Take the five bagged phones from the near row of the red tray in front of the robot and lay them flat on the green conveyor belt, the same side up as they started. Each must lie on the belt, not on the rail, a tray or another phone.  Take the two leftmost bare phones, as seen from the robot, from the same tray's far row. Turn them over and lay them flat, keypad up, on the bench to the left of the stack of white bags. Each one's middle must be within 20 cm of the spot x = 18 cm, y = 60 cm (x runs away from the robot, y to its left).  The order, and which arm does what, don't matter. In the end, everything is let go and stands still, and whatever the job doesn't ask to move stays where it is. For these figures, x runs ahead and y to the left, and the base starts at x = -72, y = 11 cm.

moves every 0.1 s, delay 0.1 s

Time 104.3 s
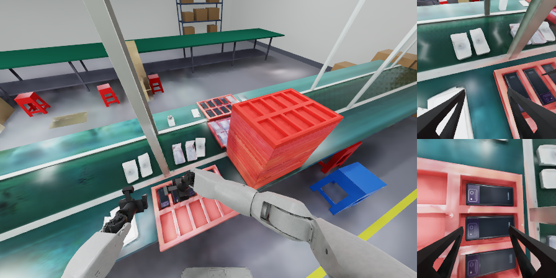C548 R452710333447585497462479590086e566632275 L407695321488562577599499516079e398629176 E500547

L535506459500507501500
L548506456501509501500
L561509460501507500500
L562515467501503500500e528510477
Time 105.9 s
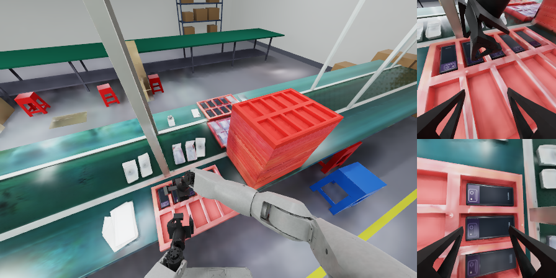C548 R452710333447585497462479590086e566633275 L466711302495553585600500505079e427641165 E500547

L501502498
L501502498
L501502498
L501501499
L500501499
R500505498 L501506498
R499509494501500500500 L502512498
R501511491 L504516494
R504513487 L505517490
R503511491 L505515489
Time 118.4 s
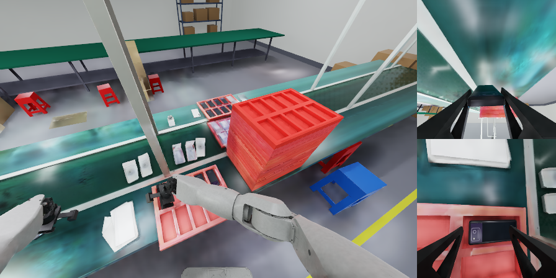C548 R432710323448585497461480590087e550631274 L311700288458590488529500404055e372607203 E500547

L503525501500501500505
L502520504
L505518506
L508517507
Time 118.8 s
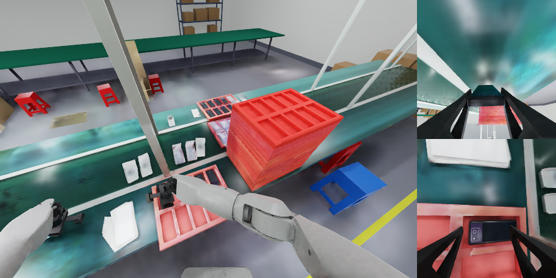C548 R432710323448585497461480590087e550631274 L312709287458590486529499404055e375612205 E500547

L508517506
Re502498504 L508519505
Re503498504 L507520504
L506521503
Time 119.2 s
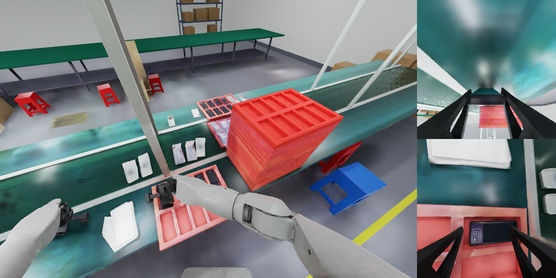C548 R431710323447585496461480590087e550631275 L314714289458590487529500404056e378616208 E500547

L503519501
L501516500
R501502499 L500512499501501500525
L500509499501501500525
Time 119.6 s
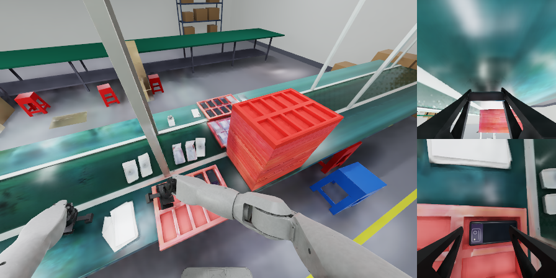C548 R432710323448585496461480590087e550630275 L315719289458590487529500404059e380619210 E500547

L501505499500501500519
L501503501
L501503502
L501502501
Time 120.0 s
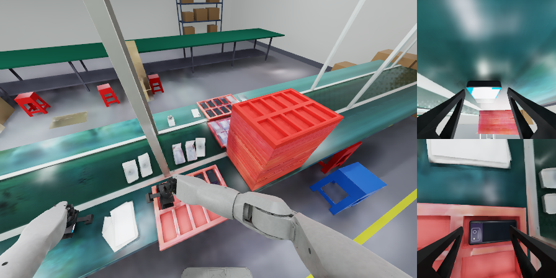C548 R432710323448585497461480590087e551630275 L315720289458590487530500405080e381620210 E500547

L501503501
L501503500
L501502499
hold
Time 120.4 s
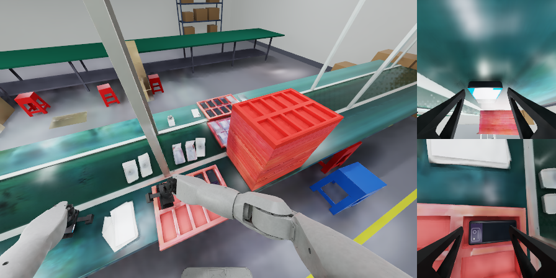C548 R432710323447585497461480590087e551630275 L315721289458590488529501404080e381619210 E500547

hold
L500502499
L499501499
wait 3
L503485501
L507469502
L513463499501501500500
L506474495
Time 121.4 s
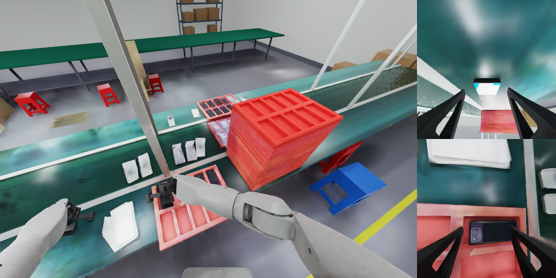C548 R432710323447585497461480590087e551630275 L319714292459591490528502404080e379617207 E500547

L512480491500502499500
L512489491
L516494491503503497500
L514494493507504497500
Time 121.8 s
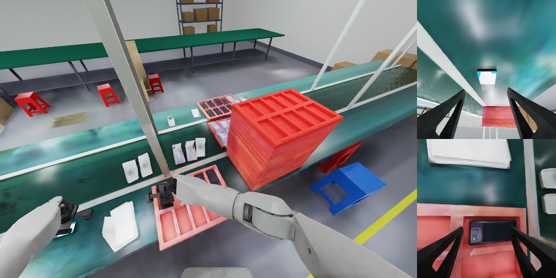C548 R432710323447585497461480590087e551630275 L324705292460592494525505403080e375611199 E500547

L516496492507504497500
L520499489506505496500
L523498490508505495500
L518499490506504496500
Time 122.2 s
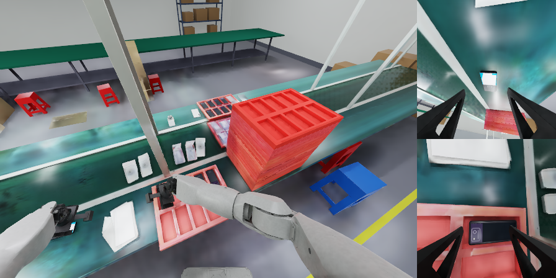C548 R432710323447585497461480590087e551630275 L329701292464593508520516403080e374608191 E500547

L524503488507505496500
L529502490509506494500
L548499488515509490500e513498453
L559497486520512488500e523502443
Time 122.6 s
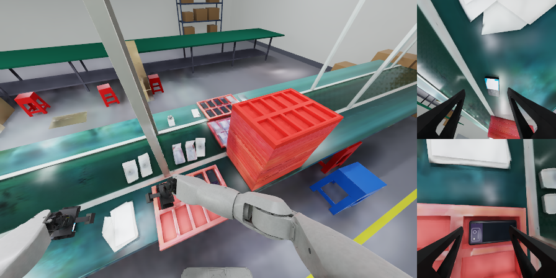C548 R432710323447585497461480590087e551630275 L338698293471593524513529405080e376607180 E500547

L570495484524515487500e534508435
L576496481526515485500e544514434
L577495480527515484500e550517439
L575495483527515484500e552519448
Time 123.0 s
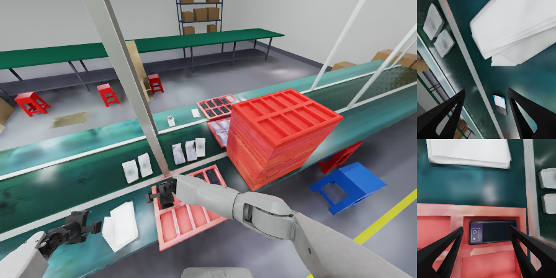C548 R432710323447585497461480590087e551630275 L363694291494581558502558419080e388611161 E500547

L573493487528515484500e552521458
L565494491523505478500e552526470
L556498492515496471500e551529480
L548499496510491468500e549530488
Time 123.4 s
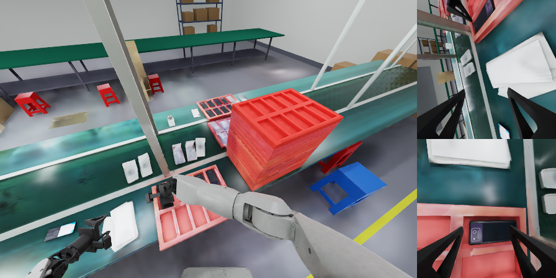C548 R432710323447585497461480590087e551630275 L387692288519560578514577438080e404618150 E500547

L543497503509491469500
L540497508509491470500
L539500507508492471500e542526502
L535501507508491471500e544526504
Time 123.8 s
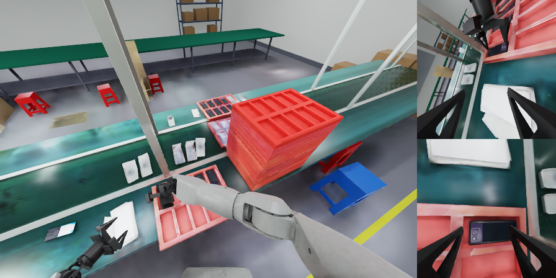C548 R432710323447585497461480590087e551630275 L401690289529541586549572450080e418626147 E500547

L536502507508491470500
L536505507508492470500
L533505507508492471500
L536508508498487478500e547515501
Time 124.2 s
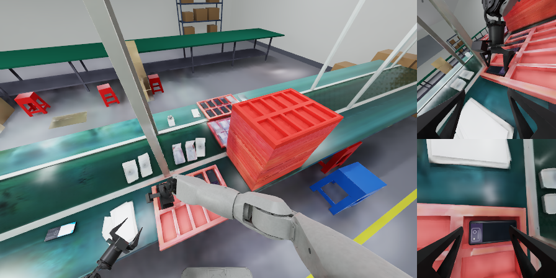C548 R432710323447585497461480590087e551630275 L415691290531518593580549464080e433633147 E500547

L542512508488483483500e558511495
L548514508482480484500e566508493
L550516507481479483500e565506496
L547519505479479484500
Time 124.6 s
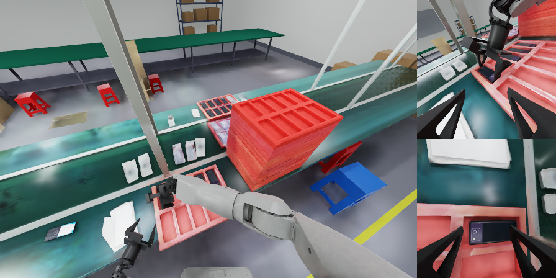C548 R432710323447585497461480590087e551630275 L432697293512530595596521482080e454637147 E500547

L544519505480479485500
L534518505484483488500
L526517506488486490500e516505508
L516518504494493495500e490505504
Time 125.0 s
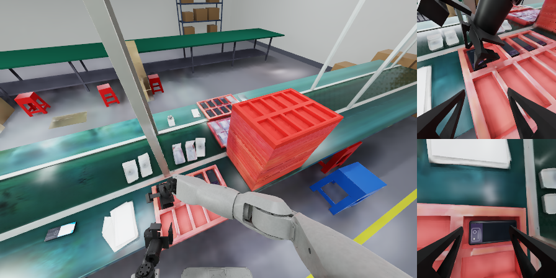C548 R432710323447585497461480590087e551630275 L446705293497550586600503501080e471637148 E500547

L505521501
L496515500
L498506502e493503502
L500498504e494502501
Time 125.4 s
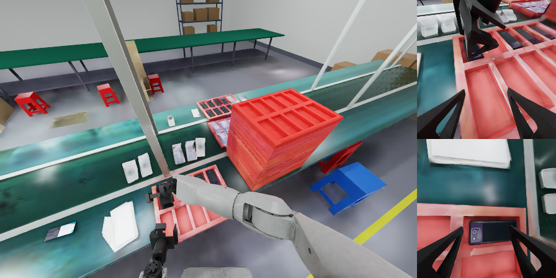C548 R432710323447585497461480590087e551630275 L448712292495554584600501505080e469638149 E500547

L500498504
L499499503
L499499503
L500499503
L500500502
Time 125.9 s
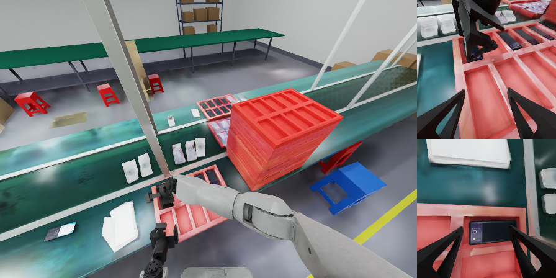C548 R432710323447585497461480590087e551630275 L448711293496554584600501505080e468638149 E500547

hold
hold
hold
R500505505501501501500 L498505504
R501510510 L497509508
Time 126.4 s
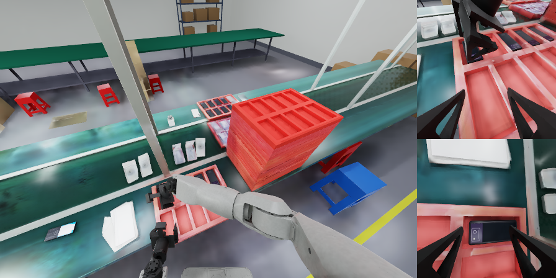C548 R432710323447585497461479590087e551630275 L448711293496554584600501505080e468639149 E500547

R504512501 L500514502e485504504
R506511490 L503516494e484500498
R502508488 L504518485
R501510492 L504520481
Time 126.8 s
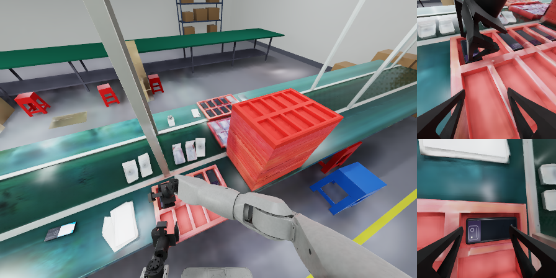C548 R433713324446584499463478590087e551631275 L449714295496552585600500504080e464640151 E500547

R499509501 L503516483
R498510506 L501515484497499499500e491496493
R498508509 L501515484496499499500e488496493
R497505513 L502514484495501499500
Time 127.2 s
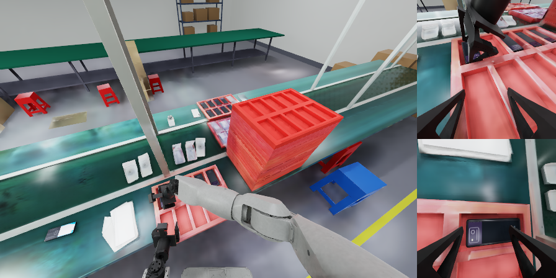C548 R433715325446584498463479590086e549631274 L449714295495549587600500506080e463640150 E500547

R497500514 L501515484495501500500
R498497516 L500515485495500500500
R499493517 L500514486496500500500
R499491519503502501500 L500513488496500499500
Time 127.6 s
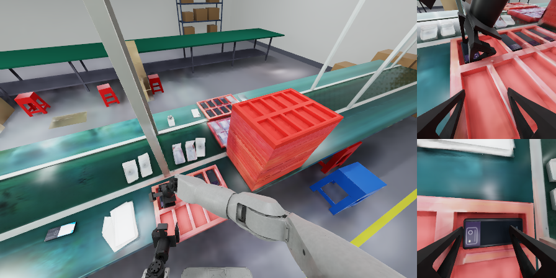C548 R432717326448585495461482590087e545629275 L449714295496549587600501504080e460639150 E500547

R498488519502502501500 L500512489496500499500
R498486520 L500512490496500499500e492498497
R498481521501502500500 L500512490496499500500e491498497
R498479521500502499500 L500512490496500500500
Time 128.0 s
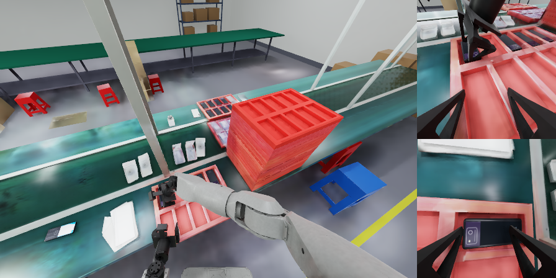C548 R432715327449585491460485590087e544628276 L449714294496549587600500504080e460639150 E500547

R496475521499502499500 L500512490496500500500
R496475521498502499500 L500512490496500499500
R496477521498503499500 L500512490496499499500
R496479520498503498500 L500512490496499500500
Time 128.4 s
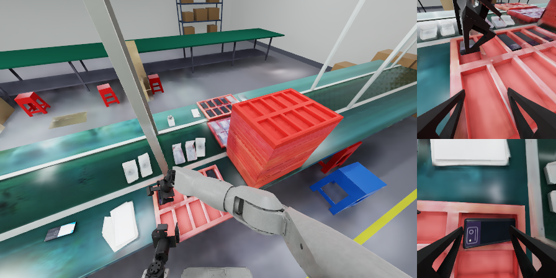C548 R432708328451586485459493591087e542625278 L449714294496549587600500504080e458639150 E500547

R495481518499502498500 L500512490496500500500
R496483517499502499500 L500512490496500500500
R496487514500502500500 L500512490496500500500
R497492510500502500500 L500512490496499499500
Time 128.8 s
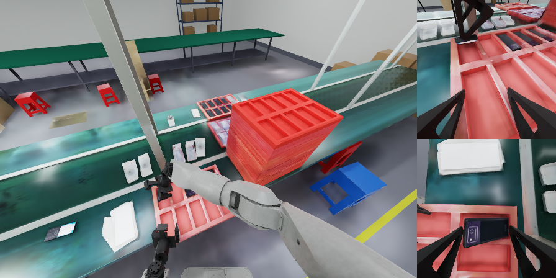C548 R430701331453586480460500592087e539621281 L449714294496549587600500504080e458639150 E500547

R499497507 L500512490496499499500
R500499507 L500512490496500500500
R500499506 L500512490496500500500
R500500506 L500512490496500500500
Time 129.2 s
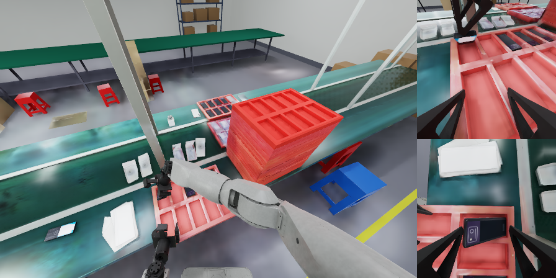C548 R430701331454586480461501592087e538620281 L449714294496549587600500504080e458639150 E500547

R500500506 L500512490496499500500
R499499506 L500512490496499500500
R500500506 L500512490496500500500
R500500505 L500512490496500500500
R500500504 L496500499499500500500
R500500503 L493488508501499500500
R500500503 L490482518506497500500
R501501503 L487476527511495502500
R501501503 L484475537516492503500
R501501503 L488474544519490503500
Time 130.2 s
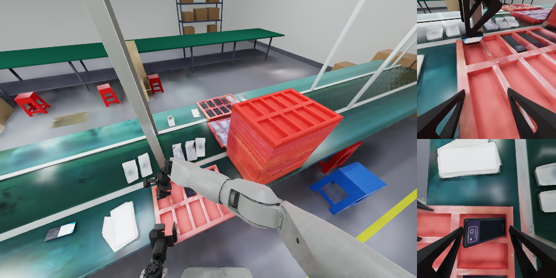C548 R430700332453586480461500592087e538620281 L443713296490544589599502511080e459641152 E500547

R501501502 L489474549521489503500
R501502502 L490475547521489503500e508520536
R501502502 L490477546520489503500e503519538
R500502501 L489478545519490503500
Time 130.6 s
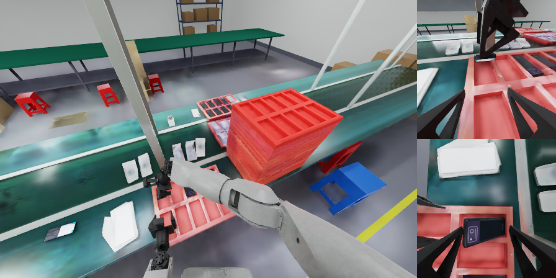C548 R430700332453586480461500592087e539620281 L440709307475526593597502525080e464645160 E500547

R501502501 L489479542515493502500
R501502501 L492481539511496501500
R501502501e500497504 L493483536507498501500e487511527
R501502501e500497504 L491483536506499501500e482510526
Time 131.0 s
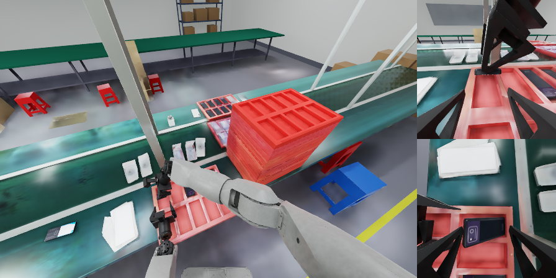C548 R429700332453586480462500592087e539620282 L435708319466513593594500535080e464650172 E500547

R501500503 L491483537505501501500
R500500502 L489484537505500501500
L494484528505500501460
L498483519505501501460
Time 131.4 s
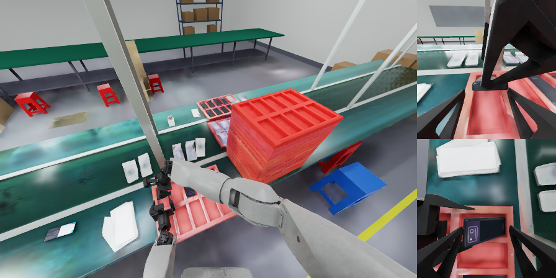C548 R430700332453586481461500592087e539620282 L433708327466512593594500535068e461652178 E500547

L500484512504501501460
L498485511504500501460
L498486510504499501460
L498485510504499501460
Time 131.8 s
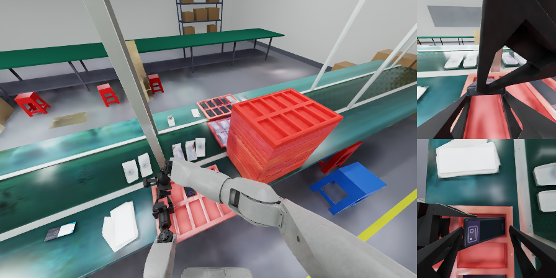C548 R429700332453586481462499592087e539619282 L434708328467512594594500533055e460653180 E500547

L498488509503500500490
R501502499 L498489508503500500490
R501502498 L499491506503500500490
R501503497 L499492504
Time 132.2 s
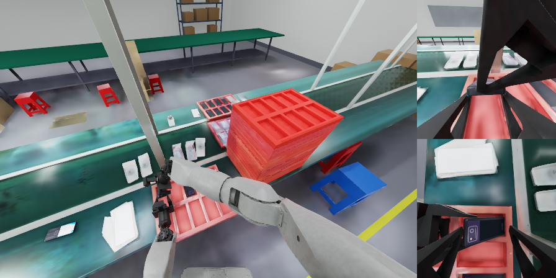C548 R429699333452586482462498593087e539619283 L433707329467512594594500533055e460653180 E500547

R501503497 L500494503
R501503498 L500495502
R501502499 L500496502
R501502499 L500497502
